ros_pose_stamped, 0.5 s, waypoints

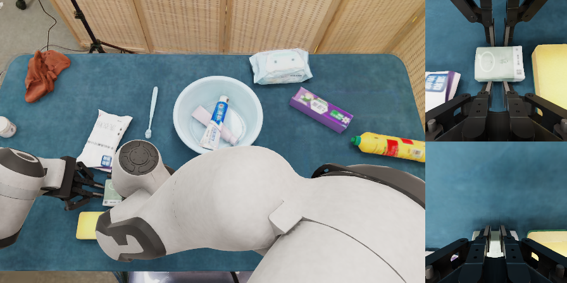R 370 207 33, 0 32 -95, -100 -1 0, 14. L 373 296 30, 1 -49 -87, -100 -1 -1, 15. Camera 215 -31 826, 37 1 -93, 2 -100 0
right_pose: {position: {x: 0.3701, y: 0.2071, z: 0.0333}, orientation: {x: -0.702, y: 0.694, z: 0.115, w: 0.114}}
right_gripper: {position: 0.0139}
left_pose: {position: {x: 0.3725, y: 0.2957, z: 0.0296}, orientation: {x: 0.686, y: -0.682, z: 0.183, w: 0.177}}
left_gripper: {position: 0.0145}

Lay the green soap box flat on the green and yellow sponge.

right_pose: {position: {x: 0.3634, y: 0.2180, z: 0.0845}, orientation: {x: -0.701, y: 0.693, z: 0.119, w: 0.119}}
left_pose: {position: {x: 0.3616, y: 0.2921, z: 0.0846}, orientation: {x: 0.685, y: -0.681, z: 0.183, w: 0.184}}
left_gripper: {position: 0.0144}
